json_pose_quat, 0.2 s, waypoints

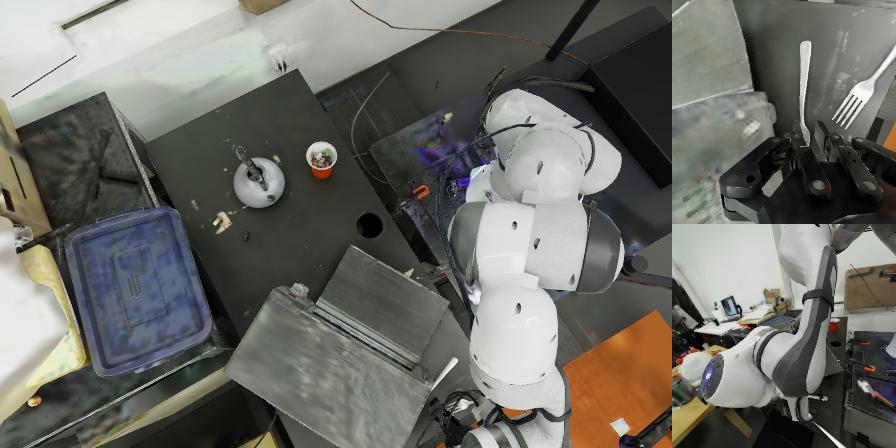R 394 357 63, -7 -48 -87, -27 85 -45, 23. Camera 537 122 1187, -13 -23 -97, -87 50 0
{"arm": {"position": [0.394, 0.357, 0.063], "rotation": [0.066, 0.123, -0.960, 0.242], "gripper": 0.023}}

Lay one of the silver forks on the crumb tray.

{"arm": {"position": [0.391, 0.344, 0.042], "rotation": [0.066, 0.124, -0.961, 0.237]}}
